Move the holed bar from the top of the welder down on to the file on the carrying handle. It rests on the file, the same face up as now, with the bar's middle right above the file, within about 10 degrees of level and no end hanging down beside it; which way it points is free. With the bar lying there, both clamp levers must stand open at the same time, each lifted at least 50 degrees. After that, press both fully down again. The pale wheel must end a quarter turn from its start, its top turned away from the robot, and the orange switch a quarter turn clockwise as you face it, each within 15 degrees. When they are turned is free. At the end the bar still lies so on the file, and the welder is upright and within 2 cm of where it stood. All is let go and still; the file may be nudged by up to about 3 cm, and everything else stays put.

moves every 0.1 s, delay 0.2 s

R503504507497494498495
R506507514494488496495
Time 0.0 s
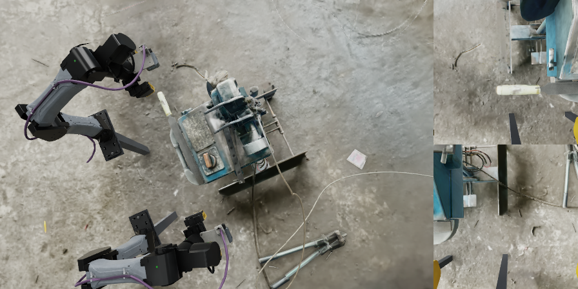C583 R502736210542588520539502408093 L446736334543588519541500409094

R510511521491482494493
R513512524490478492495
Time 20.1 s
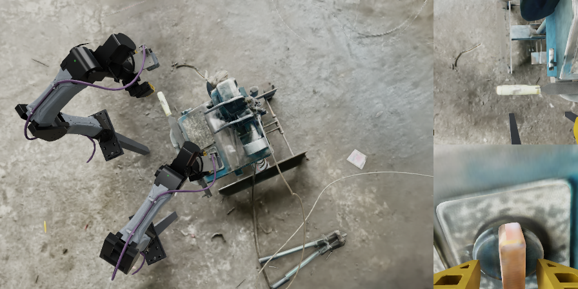C583 R497777266551583521525508404037 L446736334543588519541500409093

R491465491516518502506 L512506482505500489493
R500459492521517499509 L519507472508500482486
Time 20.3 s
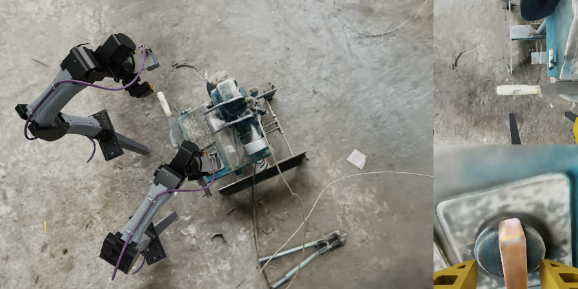C583 R496778266551584520521511403041 L447736334543588519540500409092

R506459494523516496506 L524500471512498475490
R513465496524514494510 L529495474513495470485
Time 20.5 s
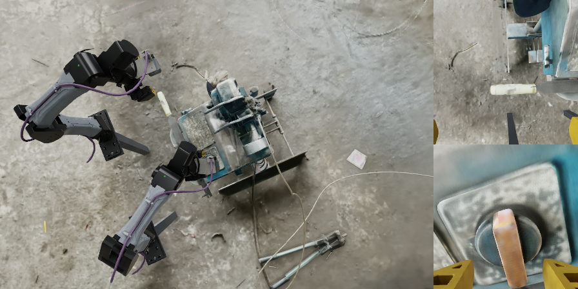C583 R495775265551583522512518402046 L448741329545588518538499407085

R518473497525512493507 L533493477513493468490
R523477497526512492510 L536492480513492466485
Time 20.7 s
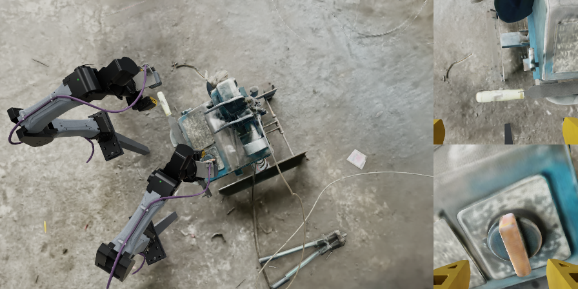C583 R496768266555578528504531405053 L450745320555581520534500406073

R524474500527511490507 L536490481513491465490
R524468505529509489510 L537487483512491464487
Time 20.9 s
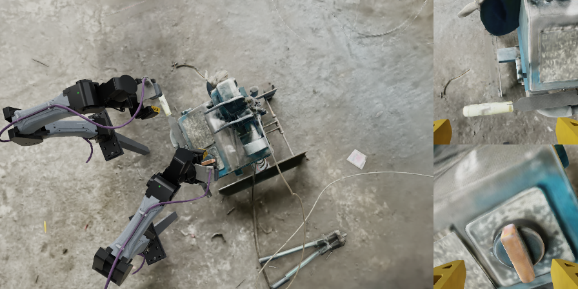C583 R498767264558575531500538407058 L453747315562575522532502405066

R524465506530509488506 L539482484512490463492
R525463506530508488509 L541479486511490462492
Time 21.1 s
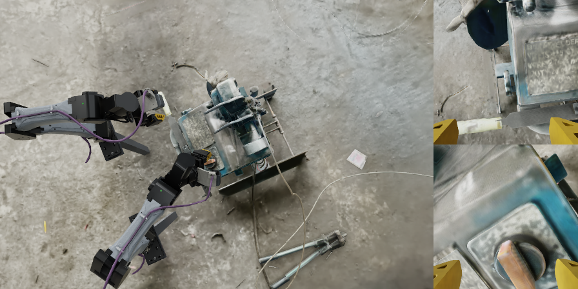C583 R501767264563570534496547412064 L457751309570567526531504405057

R524463506531508488507 L542477486510491461495
R517467505524505490500 L532473495507491468500
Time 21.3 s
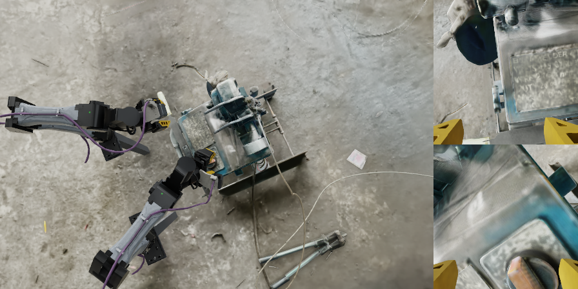C583 R504765264568563538493557418069 L463754304577556529531506405051

R516466505524505490507 L534473496507492469500
R516464504524505490506 L537473494508493469500
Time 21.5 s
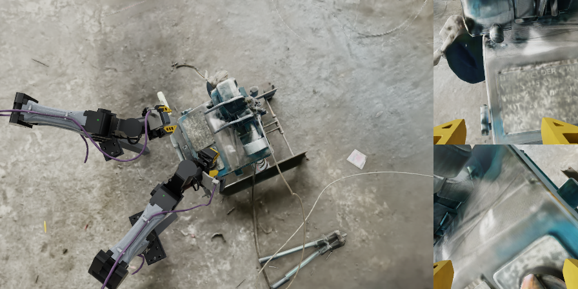C583 R508763264573554542492568427074 L469756300585542533533507406048

R515468502521504491500 L531479493507495474500
R515469500520505491507 L530480493508496476500
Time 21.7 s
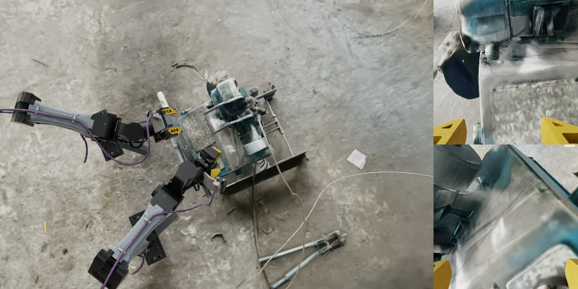C583 R510760265576548544492574434080 L474755299588531536536507407048

R513471501519504491507 L527472496507497475500
R512474500518504492500 L527474495507497476500
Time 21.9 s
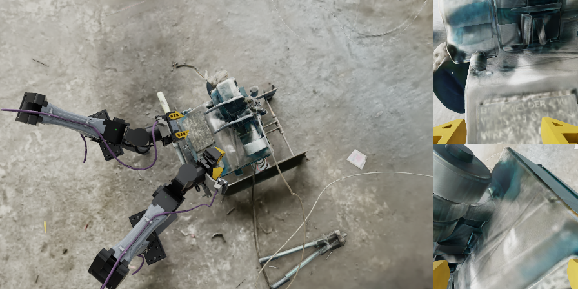C583 R512759265578544545492579439081 L478757297589527537536509407048

R512477499515504492500 L522478495506498479500
R510481498511503494500 L513477497504498482500
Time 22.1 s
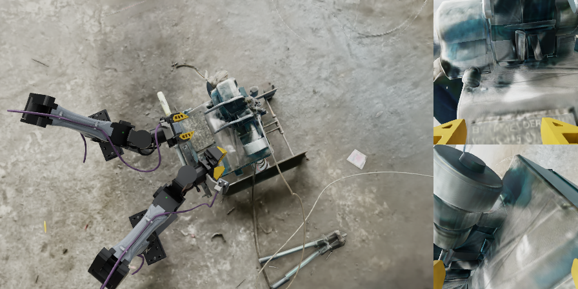C583 R513756266580538547493583445086 L483756296591518538537509408048

R510484498510503494506 L509477498503498484500
R510487498509503495506 L507480498503498485500
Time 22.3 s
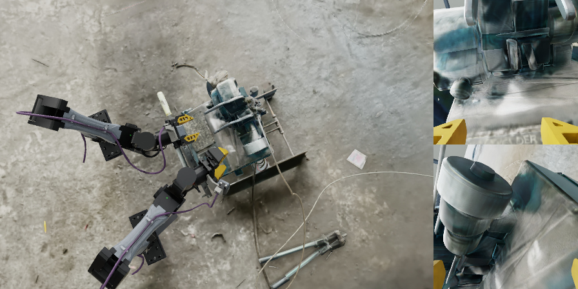C583 R515754266581533548494587451086 L487756295592511538537510408048

R510490497509503495500 L508487497503498488500
R510490497508503495500 L507490497503498490500
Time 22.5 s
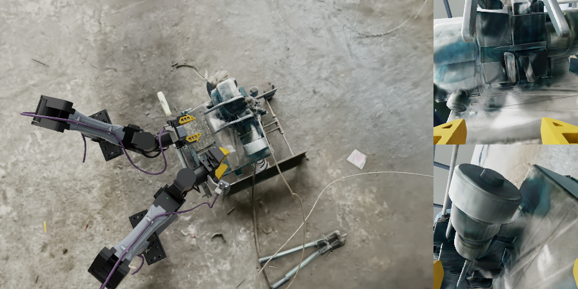C583 R515752266583529548495589455090 L489754295592505538538509408048

R509490497508503495500 L506489498503498490500
R509489497508503495500 L506487498502499490500
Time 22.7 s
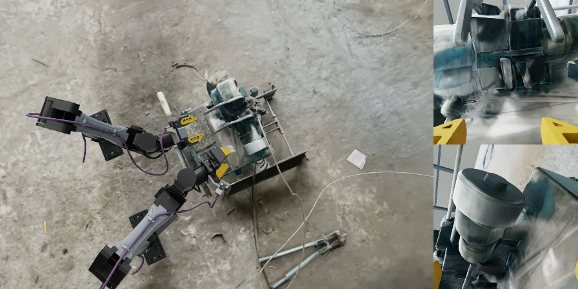C583 R516752266583527548495591458091 L491754294592502539538509408048

R509489497508503496500 L506488498502499490500
R507491497506503496500 L504487498501499492500
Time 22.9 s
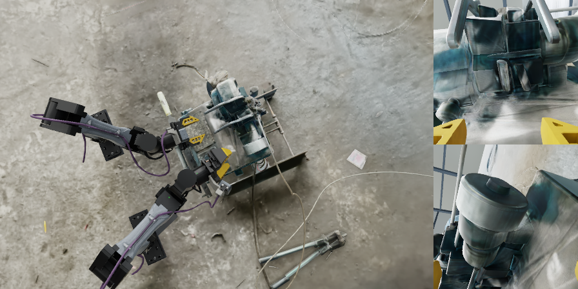C583 R517751266584524548496592461091 L492755294592499539538510408048

R506492497504502497500 L502487499501499493500
R504494497503501497500 L501486499500499493500
